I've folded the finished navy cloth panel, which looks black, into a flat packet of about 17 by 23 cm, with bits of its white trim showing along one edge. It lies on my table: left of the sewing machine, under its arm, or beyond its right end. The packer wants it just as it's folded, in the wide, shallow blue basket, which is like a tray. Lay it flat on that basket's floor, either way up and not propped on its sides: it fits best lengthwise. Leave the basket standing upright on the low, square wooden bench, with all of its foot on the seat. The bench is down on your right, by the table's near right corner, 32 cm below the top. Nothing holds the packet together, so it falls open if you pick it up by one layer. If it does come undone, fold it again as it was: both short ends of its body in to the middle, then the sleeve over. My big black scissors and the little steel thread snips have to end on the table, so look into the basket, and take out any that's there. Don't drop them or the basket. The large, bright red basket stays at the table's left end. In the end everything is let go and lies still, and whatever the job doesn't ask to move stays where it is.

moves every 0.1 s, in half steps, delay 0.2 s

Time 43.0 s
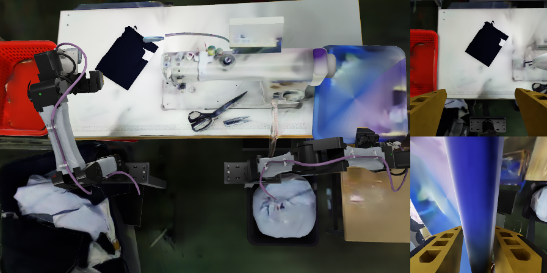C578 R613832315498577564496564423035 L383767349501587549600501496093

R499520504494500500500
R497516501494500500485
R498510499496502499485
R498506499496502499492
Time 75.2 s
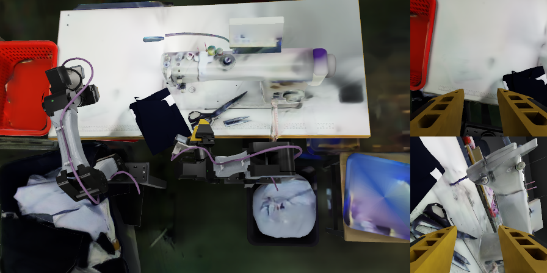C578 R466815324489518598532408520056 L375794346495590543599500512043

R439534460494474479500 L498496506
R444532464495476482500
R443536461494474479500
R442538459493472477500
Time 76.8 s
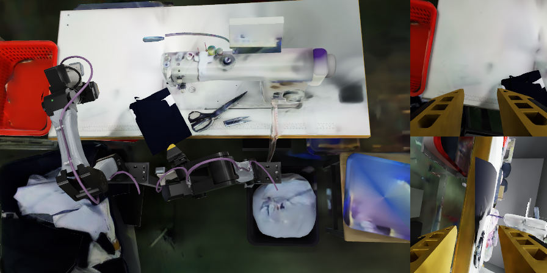C578 R440842306462533587482406528056 L375793348496589546599499511043

R492508527
R497508516
R500510513
R504512514497496497500
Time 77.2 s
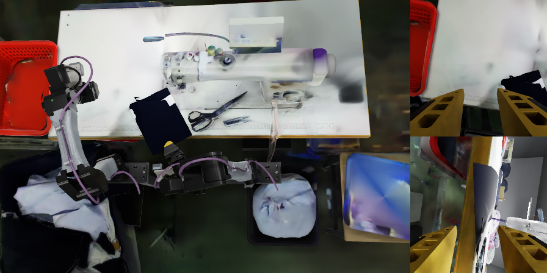C578 R437842310462532587486405528056 L375793348495589546599499511043

R505514518
R505514518
R503514518
R505512512
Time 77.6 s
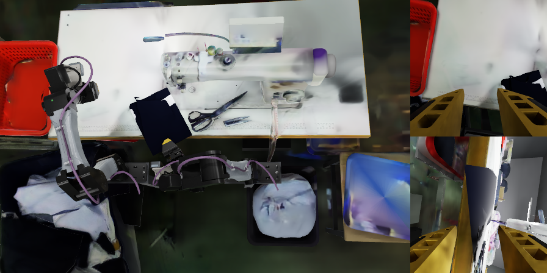C578 R436842312462532587486405529056 L375793348495589546599499511043

R506512506
R508512502
R508512500
R510512501
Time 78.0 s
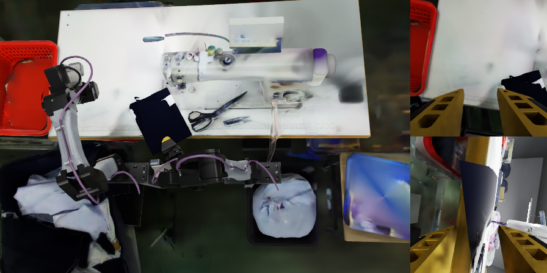C578 R435842313462532587485405529056 L375793348495589546599499511043

R510512501
R512512502
R508508500
R504504501
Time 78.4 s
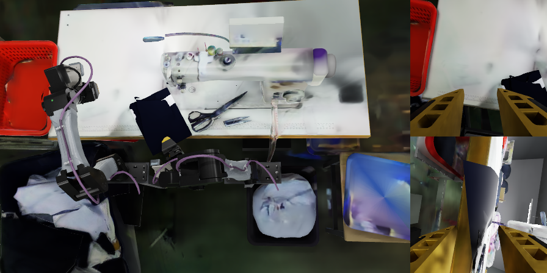C578 R436843313461533586484406529056 L375793348496589546599499511043

hold
hold
hold
hold
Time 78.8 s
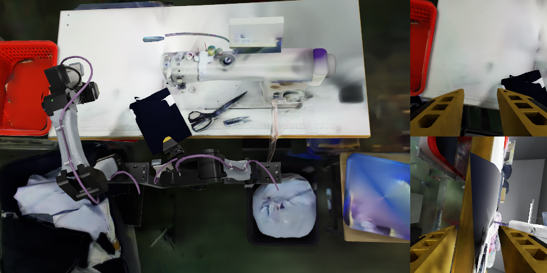C578 R436844313461534586484406530056 L375793348496589545599499511043

R499498504
R496494507
R493492510500498500494
R491488510500498500494
R490488505501498503460
R491488501501498503460
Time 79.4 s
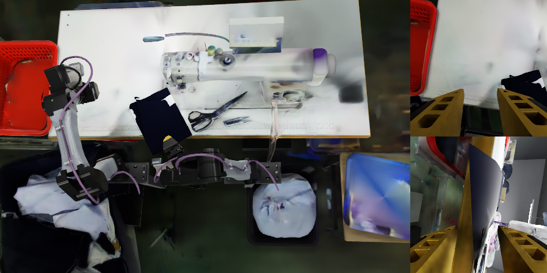C578 R436844315462534586483406530051 L375793348496589545599499511043

R492488500501498504468
R497498497499496497484
R499508496496494492488
R500512494495494490489
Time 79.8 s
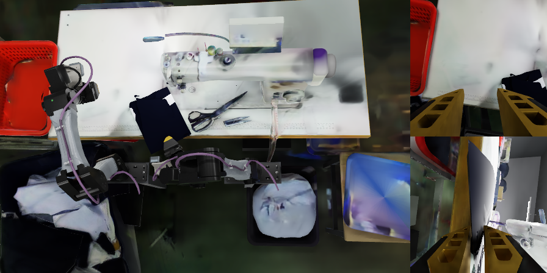C578 R435841316461530587489404527012 L375793348496589545599499511043

R502512494495494490490
R500512494497494491490
R505488485489494488490
R509460478483496486490
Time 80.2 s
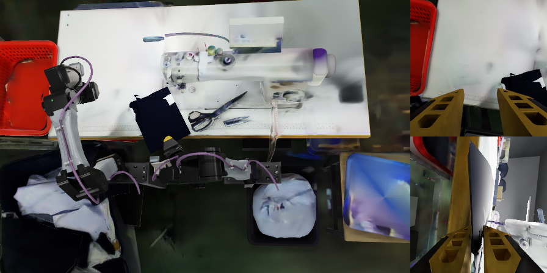C578 R435840316461530587488405528011 L375793348496589545599499511043

R513434471479496487490
R518426470478502489491
R524412470482506497492
R525394472484510505492
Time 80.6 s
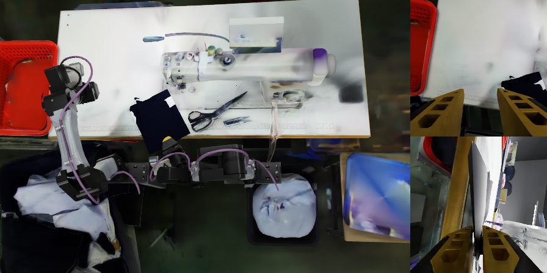C578 R436832313460542582481409537009 L375793348496589545599499511043

R532370477484516516492
R534354479485520527492
R540344481485522533492
R547340483484522537492
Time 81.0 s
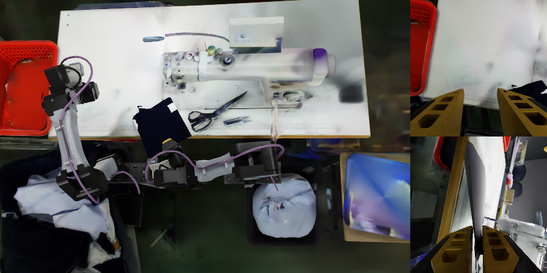C578 R440816307460551576483415549009 L375793348496589545599499511043

R557340486481522540492
R562338488481522542492
R565338493480520544492
R564338497480518544492
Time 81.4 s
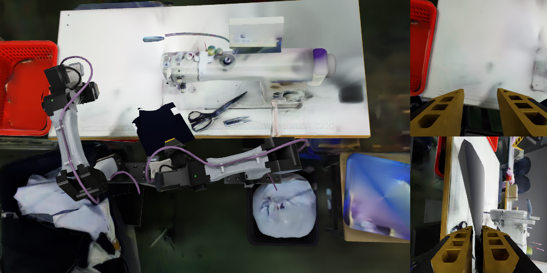C578 R446794302457556571499421561009 L375793348496589545599499511043

R545382504489516534492
R525426506496514526492
R510462507503512516492
R498468506505508516492
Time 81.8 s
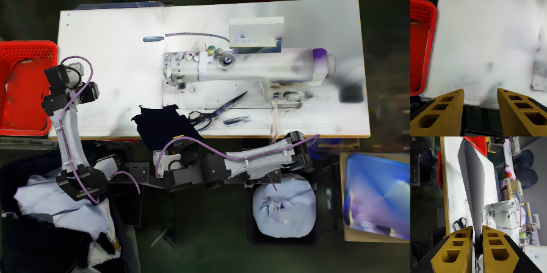C578 R454777301454558567511429570009 L375793348496589545599499511043

R492462506509508519492
R487458507508508521492
R487458508508508521492
R490460512509508519492
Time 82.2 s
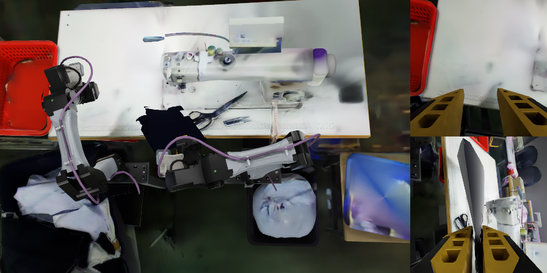C578 R455778300455560566510430571009 L375793348496589545599499511043

R491470510510508516492
R493480508507506511492
R496486507504504508492
R499492504
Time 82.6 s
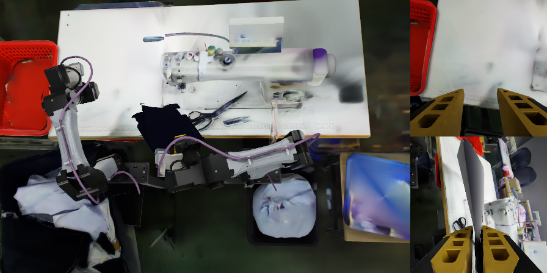C578 R454774301453555569517429568009 L375793348496589545599499511043

hold
hold
hold
hold
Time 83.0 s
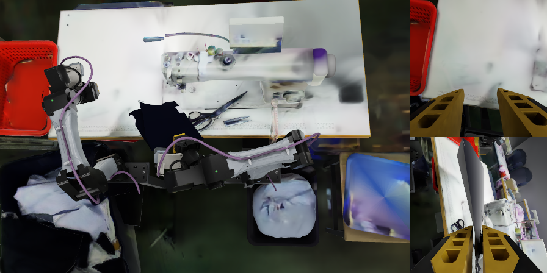C578 R453773302452553570519429567009 L375793348496589545599499511043

R518458502493500510492
R535412503487502521492
R550378507482504530492
R563374513482506530492
R566388523487508523492
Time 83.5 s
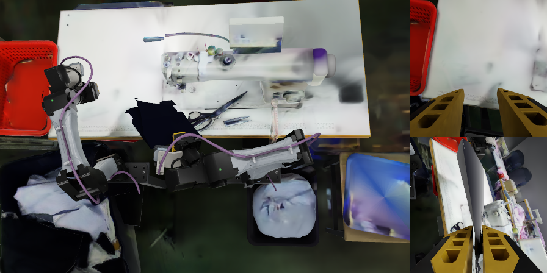C578 R454759302446549568530435570009 L375793348496589545599499511043

R561398532491512516492
R560408542496518511492
R562414551500522508492
R561434559503530497492
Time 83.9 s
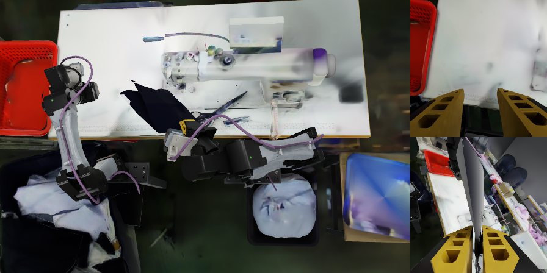C578 R465734307440540569549449571009 L375793348496589545599499511043

R565446566507534492492
R565466560507532485492
R562480549506528481492
R547490536502520482492
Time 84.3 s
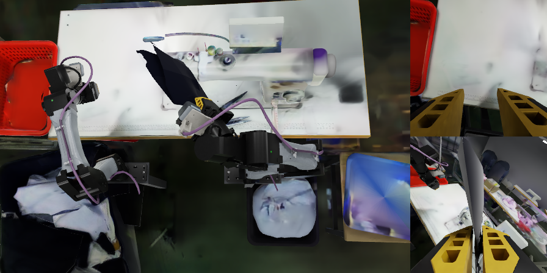C578 R477719320457534584569453555009 L375793348496589545599499511043

R545498531500520479492
R549504532496522478492
R540510525496516478492
R547512523494518479492
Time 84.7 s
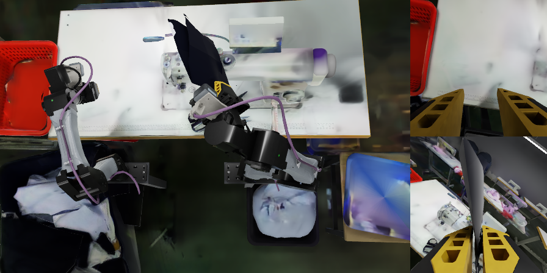C578 R490714328476532592577449538009 L375793348496589545599499511043

R550514522492518479492
R541512517493514483492
R544516514491516482492
R546520514489518482492
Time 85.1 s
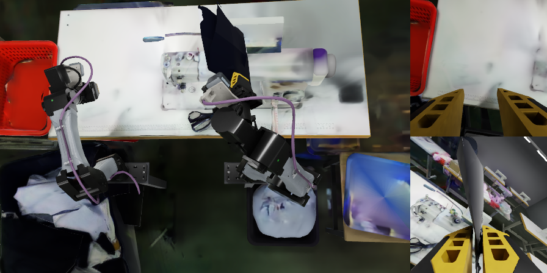C578 R503713333497532595581445521009 L375793348496589545599499511043

R536518511490514484492
R543520511488516484492
R549524511484518483492
R539522510485514487492
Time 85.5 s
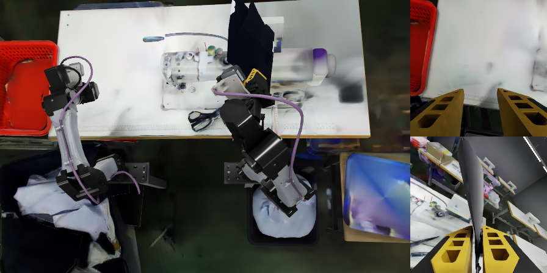C578 R512714334514534593579440510009 L375793348496589545599499511043

R539526510483514486492
R540532513481514488492
R534530513482512490492
R538538514480512490492
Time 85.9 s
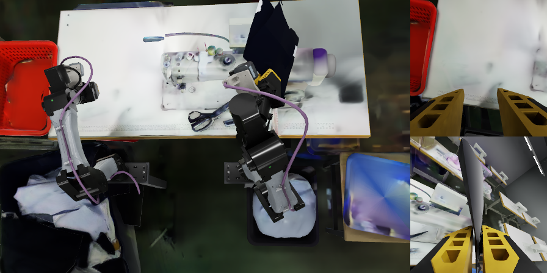C578 R525715334534536587577436497009 L375793348496589545599499511043

R541540517478514491492
R536538518479512493492
R539534516482512497492
R544542520480512498492
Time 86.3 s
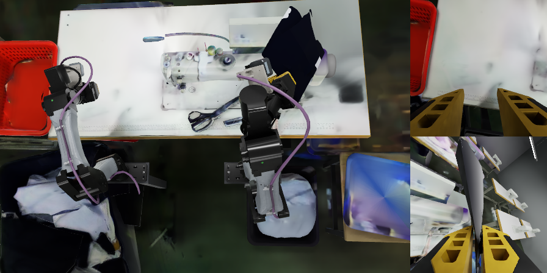C578 R536720333551541575572432489009 L375793348496589545599499511043

R546544521480512498492
R547544523481510500492
R549546526483508501492
R551546524482508503492
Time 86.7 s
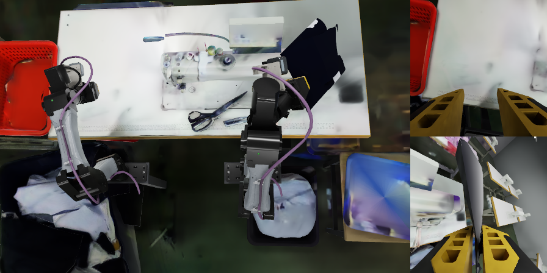C578 R546726332562547563569429485009 L375793348496589545599499511043

R555550526482506505492
R557550526484506505492
R562556524484508505492
R540542527490500505492
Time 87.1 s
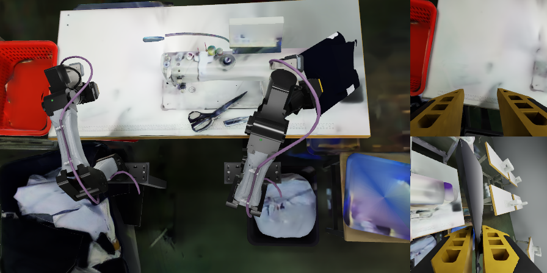C578 R558733330570554547567428483009 L375793348496589545599499511043

R542544526491498508492
R547546519491500508492
R561556513489504509492
R546552521491500510492
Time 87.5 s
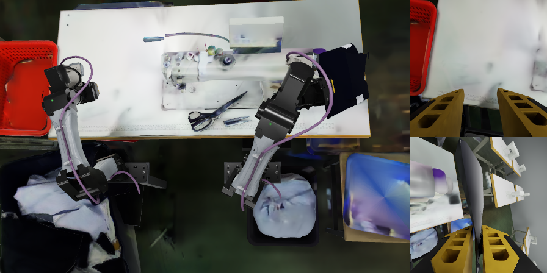C578 R567740330572559536568429482009 L375793348496589545599499511043

R548556521491498510492
R550558516493498510492
R561566506490500512492
R548554513493498510492
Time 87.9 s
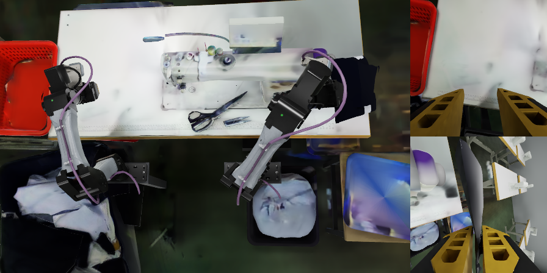C578 R576748328572564526569430482009 L375793348496589545599499511043

R548556515495496511492
R551560512494496513492
R560572504493498515492
R548562509494496513492
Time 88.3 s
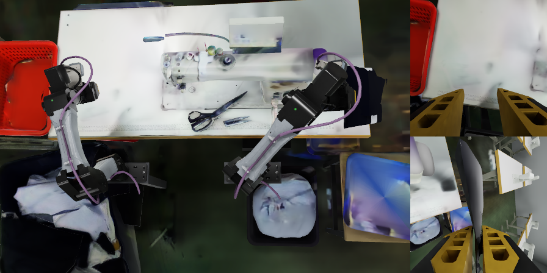C578 R584755325571569518571432481009 L375793348496589545599499511043

R544564507496494513492
R547564504496494511492
R556574496496498513492
R545566504496494513492
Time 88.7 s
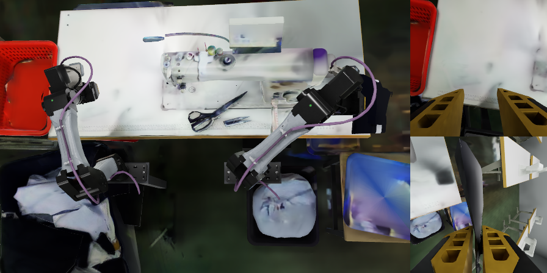C578 R592763322568573510573434481009 L375793348496589545599499511043

R545568504498494514492
R547568498498494512492
R554578490498496514492
R541570496498494512492
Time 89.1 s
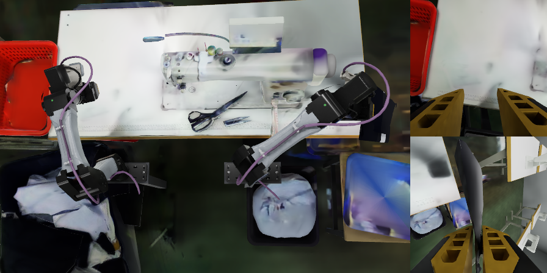C578 R600771318565576504575437480009 L375793348496589545599499511043

R540570498500492513492
R544570495501492511492
R552578487500494513492
R542570492500494513492
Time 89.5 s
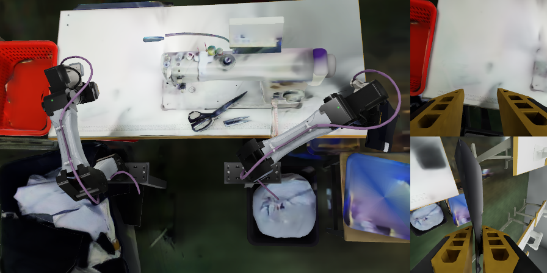C578 R607780314562579499577439479009 L375793348496589545599499511043

R542572494501492511492
R543572490501492509492
R550582482501494511492
R540572487501492511492
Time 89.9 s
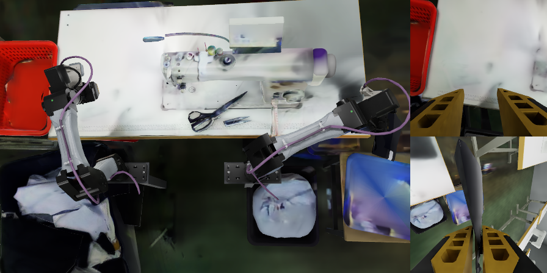C578 R614788309559580494578441479009 L375793348496589545599499511043

R539574489501492509492
R540574487503490509492
R548582480503492509492
R536574484503492509492
